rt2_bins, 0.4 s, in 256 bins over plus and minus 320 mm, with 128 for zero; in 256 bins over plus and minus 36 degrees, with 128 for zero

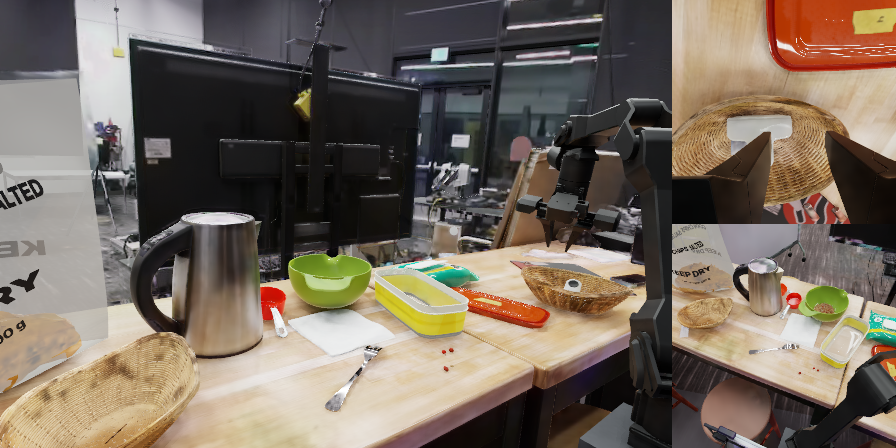R 296 -298 164, 14 -12 -98, 96 26 10, 32. Camera -111 597 339, 79 -58 -18, -58 -81 5

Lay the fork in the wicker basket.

0 129 158 147 132 130 134 172
